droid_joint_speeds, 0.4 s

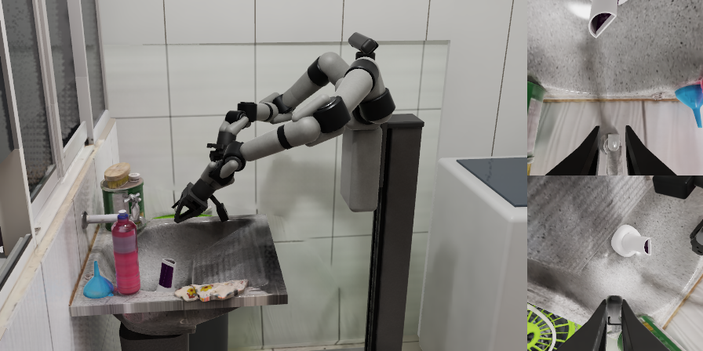R joints -40 30 -49 -121 -36 16 -74, 447 92 179, 22 43 -88, 61 64 47, 11. L joints -66 51 -76 -85 -80 -18 -25, 568 249 115, 66 1 -75, -2 100 0, 20. Camera 467 1803 804, -9 -94 -34, -100 9 0

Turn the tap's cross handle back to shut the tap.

[-0.02, 0.14, -0.13, -0.10, -0.14, -0.13, 0.02, 0.96, -0.04, -0.02, 0.03, -0.05, 0.14, 0.02, -0.22, 0.78]
